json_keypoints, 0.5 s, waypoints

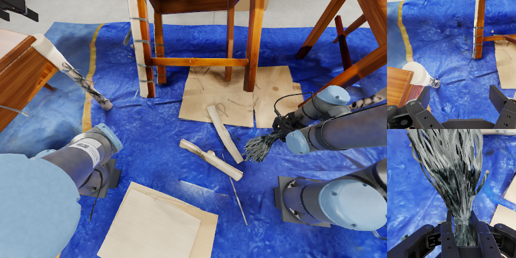R 279 -383 82, -14 22 -97, 87 49 -2, 28. L 378 484 567, 48 -3 -88, -3 -100 2, 88. Camera -12 -47 812, 37 9 -92, 11 -99 -5
{"right": {"points": [295.5, -409.1, 197.8, 257.7, -394.5, 82.3, 299.8, -371.1, 81.6]}, "left": {"points": [321.0, 487.6, 672.4, 376.5, 429.9, 568.1, 380.2, 537.4, 566.0]}}

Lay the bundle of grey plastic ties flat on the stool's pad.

{"right": {"points": [222.0, -235.7, 283.5, 198.2, -215.5, 167.2, 216.8, -207.9, 166.5]}}
